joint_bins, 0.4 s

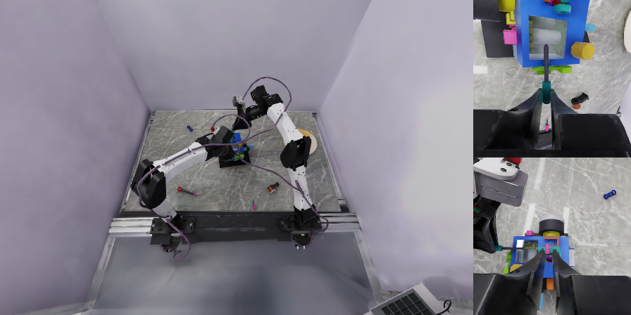R joints 21 136 143 -71 -63 -59, 423 8 231, -13 90 -41, 99 14 -2, 11. L joints -43 93 74 -34 -8 -58, 301 18 153, 52 -30 -80, 18 -88 45, 11. Camera -196 22 937, 53 -3 -85, -2 -100 2

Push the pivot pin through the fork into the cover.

128 128 128 128 128 128 0 133 133 129 134 132 132 0
